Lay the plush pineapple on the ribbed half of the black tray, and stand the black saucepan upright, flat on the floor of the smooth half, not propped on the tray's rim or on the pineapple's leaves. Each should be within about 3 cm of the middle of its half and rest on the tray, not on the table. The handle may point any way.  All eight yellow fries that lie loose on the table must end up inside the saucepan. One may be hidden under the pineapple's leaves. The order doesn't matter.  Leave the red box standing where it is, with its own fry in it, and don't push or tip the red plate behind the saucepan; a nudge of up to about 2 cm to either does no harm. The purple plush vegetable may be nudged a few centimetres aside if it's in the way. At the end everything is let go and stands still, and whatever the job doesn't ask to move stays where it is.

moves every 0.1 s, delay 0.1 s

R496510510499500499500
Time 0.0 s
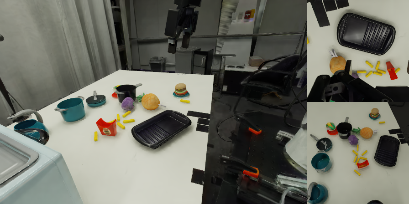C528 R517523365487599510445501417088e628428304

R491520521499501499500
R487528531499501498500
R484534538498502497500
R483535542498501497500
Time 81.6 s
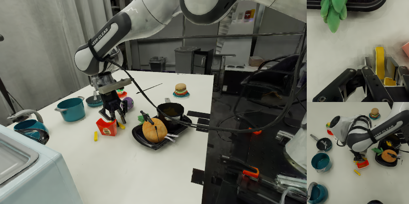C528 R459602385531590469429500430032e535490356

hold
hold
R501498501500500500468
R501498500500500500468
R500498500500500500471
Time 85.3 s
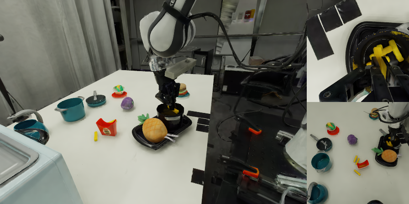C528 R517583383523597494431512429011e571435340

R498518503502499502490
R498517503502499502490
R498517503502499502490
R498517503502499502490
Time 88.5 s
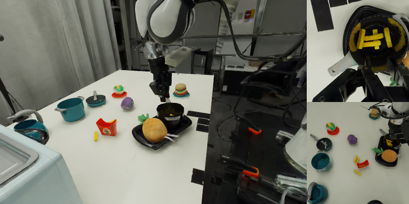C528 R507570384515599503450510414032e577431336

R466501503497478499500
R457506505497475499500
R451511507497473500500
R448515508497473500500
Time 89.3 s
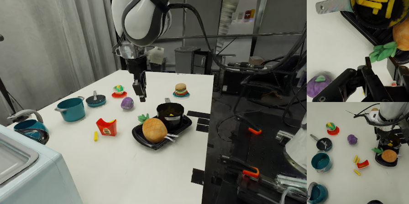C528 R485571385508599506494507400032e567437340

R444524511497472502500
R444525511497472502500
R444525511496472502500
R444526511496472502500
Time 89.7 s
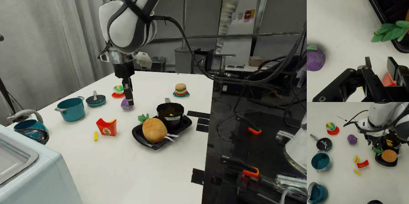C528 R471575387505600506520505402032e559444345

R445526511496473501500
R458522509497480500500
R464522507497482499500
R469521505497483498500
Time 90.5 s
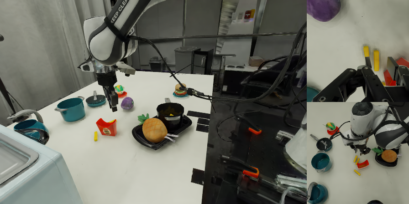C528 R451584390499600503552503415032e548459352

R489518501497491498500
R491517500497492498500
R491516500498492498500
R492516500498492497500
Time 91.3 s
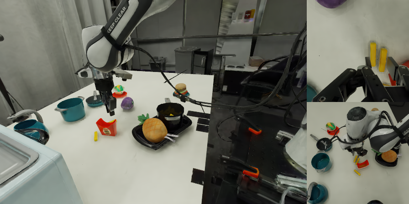C528 R447590391498600501560502420032e545465355

R498507498498496498500
R498506498498497498500
R498507498498497498500
R498506498499497498500
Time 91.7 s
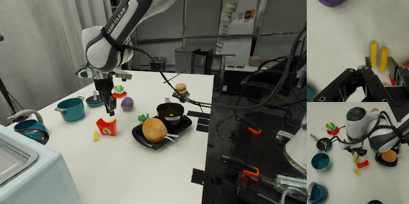C528 R447590391499600501562501421032e544466355

R498505498
R498503499
hold
hold
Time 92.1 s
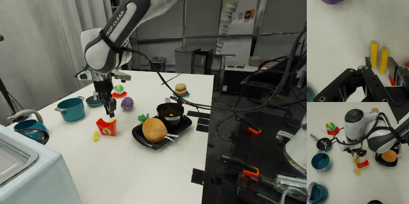C528 R446592391500600500563500423032e544468355

R500498499
R500498499
R501499499
hold
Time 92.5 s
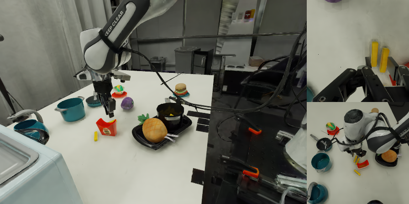C528 R446592391500600500564500423032e543468355

R502499500
R502499500
R502499501
R502499500
R502508500
R501514500
R501519499
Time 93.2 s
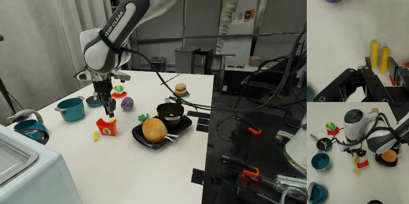C528 R446592391500600500564500423032e543469355

R500522499
R498520500
R495516501
R492514502501501503500
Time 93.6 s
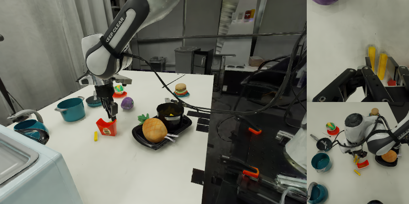C528 R448597390503600499564498423032e542471356

R491513503501501503500
R491514503501501503500
R490514503501502503500
R490512503501502503500
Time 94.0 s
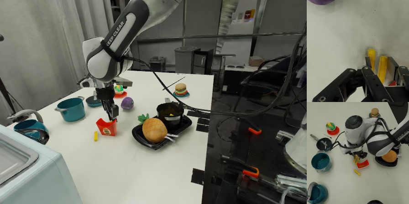C528 R448599390503600499564497423032e542472356

R490509503501501503500
R491508503501501503500
R491508503501501503500
R492508502501501503500
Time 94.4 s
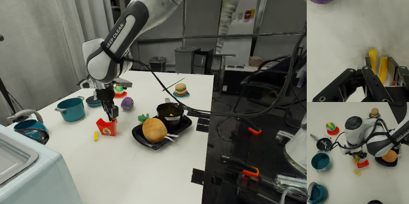C528 R448600390503600499564497423032e541473356

R492508502501501503500
R493508502501501503500
R495508501
R498508500
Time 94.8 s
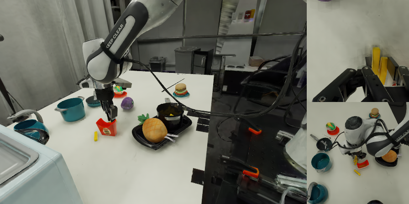C528 R446600390501600500563499423032e541473356

R499508500
R500508500
R500508500
R500508500
R500508500
R500508500
R500508499
R501508499
R501508499
R501487499
R501466499500498500500
R501466499
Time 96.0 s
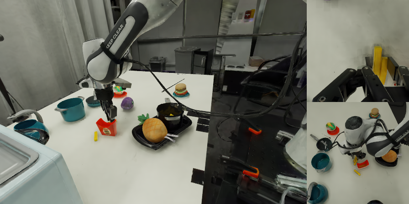C528 R445600391500600500563500422032e541473356

R502468498
R506475496
R509483495498498497500
R511486494498499497500
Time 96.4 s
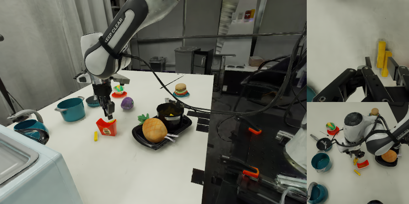C528 R443595392498600501563502423032e542471355

R509487495498499498500
R507490496
R506494497
R505498498
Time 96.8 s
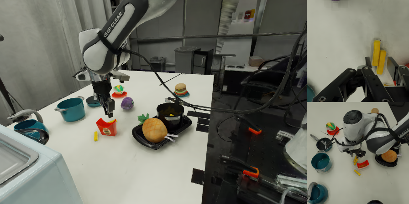C528 R445592391500600500564500423032e543469355

R503501499
R501502499
R499502500
R497501500
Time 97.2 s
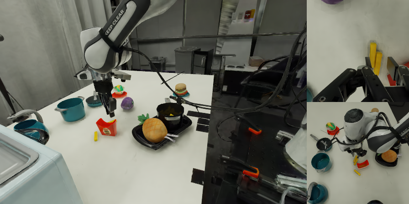C528 R447591390501600500564499423032e544468355

R497500500
R497500501
R497500501
R497500501
R497500501
R497500501
R496509502501500501495
R496515503501501500495
R496521503
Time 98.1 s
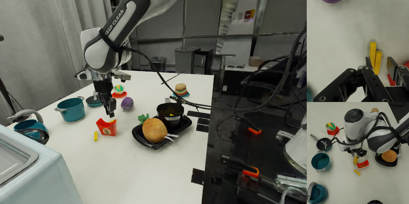C528 R446592390500600499564499423029e544468355

R496524503
R495524504
R494520506
R493517507
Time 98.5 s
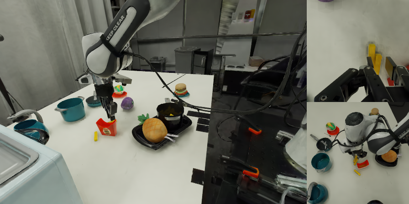C528 R447596389501600498564498423027e543470356

R493516507
R493516507
R494517507
R494515507
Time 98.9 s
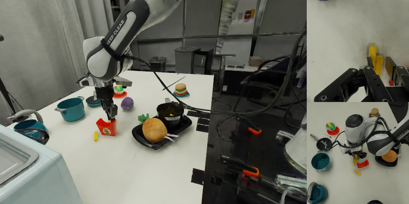C528 R447599389501600498564498423027e542472356

R494513507
R494510507
R493508507
R494507507
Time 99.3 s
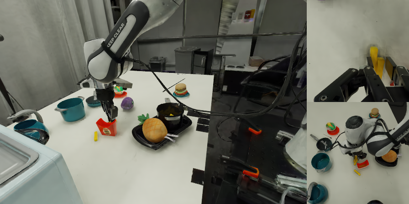C528 R447600389501600498564498423027e542473357

R494507507
R495507506
R496506503
R497504502
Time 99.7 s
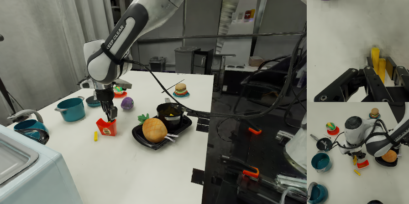C528 R446601391500600499563499423027e541474357

R499501501
hold
R501498501
R502498501
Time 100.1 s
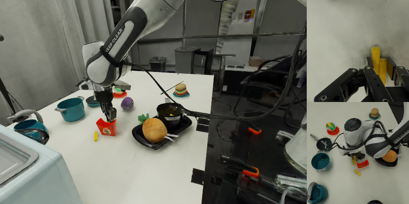C528 R445602391500600500563500423027e540476356

R502499500
R502499500
R502499499
R502499499
R502499499
R502499499
R502499499499501500473
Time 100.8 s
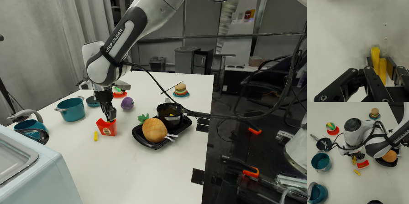C528 R445602391500600500563500422027e540476356

R502498499499501500473
R502498499499500500476
R502498499499500500478
R502498499499500500478
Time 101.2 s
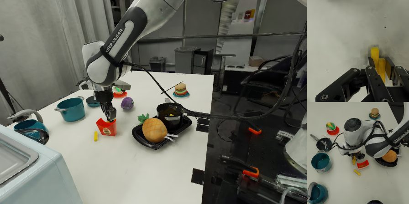C528 R445602391500600500563500422023e540476356

R502497499499500500478
R505479498499502500490
R508461496498503499490
R523450493497507498490
R538445489495511497490
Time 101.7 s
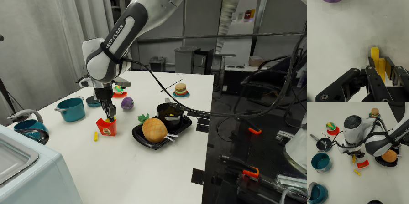C528 R445598393500600501562500421023e542472356

R549454485495512497490
R555464483494512497490
R546477483495509497490
R546482483495509498490
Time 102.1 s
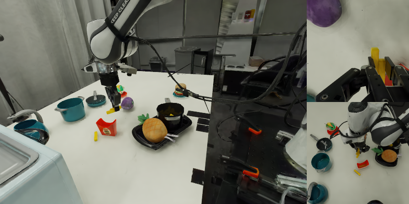C528 R455585392502600498553497415023e549460355

R545482483495509498490
R536485485496508499490
R537483486496509500490
R539481485496510500490
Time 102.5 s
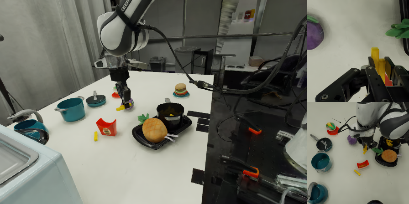C528 R467581390505600494546492412022e556451353

R532484487496508501490
R535484487497508501490
R538483487497509501490
R530487488497508502490
